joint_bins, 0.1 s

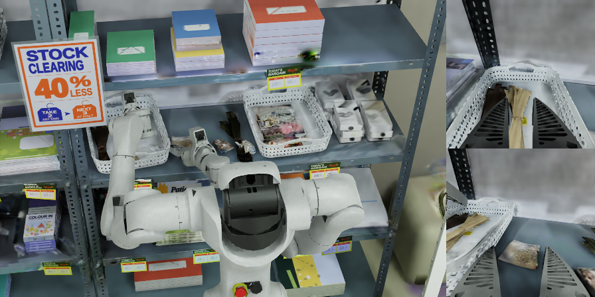R joints -67 7 -28 -87 7 -34 -16, 498 86 25, 91 25 -34, 27 -96 0, 97. L joints 52 15 7 -98 -52 67 46, 535 272 107, 82 14 -56, 17 -99 0, 48. Base. Camera -1324 209 1451, 77 -11 -62, -14 -99 0

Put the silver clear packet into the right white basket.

130 125 124 130 134 130 124 210 128 128 128 128 128 128 128 106 128 128 128
